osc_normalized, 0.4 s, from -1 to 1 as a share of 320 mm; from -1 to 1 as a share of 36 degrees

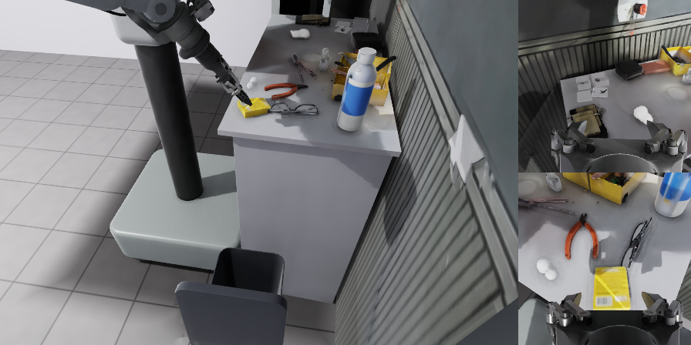R 327 -233 50, 50 28 -82, 50 -87 0, 89. L 298 449 215, 77 -30 -57, -37 -93 -1, 89. Camera 479 -927 477, -11 70 -71, 99 16 0

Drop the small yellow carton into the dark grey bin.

[0.013, 0.005, -0.015, 0.000, -0.002, 0.009, -0.88, 0.000, 0.000, 0.000, 0.000, 0.000, 0.000, -1.00]
